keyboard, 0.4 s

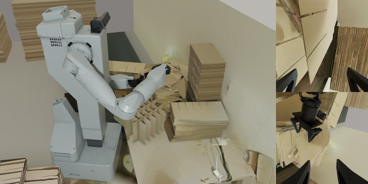R 124 964 1654, -24 56 79, -28 -82 50, 39. L 141 1165 1824, 88 30 36, 28 -95 11, 75. Camera 1420, 0 56 83, 100 0 0

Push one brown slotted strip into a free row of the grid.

R> x1 L> d21 w8 x1
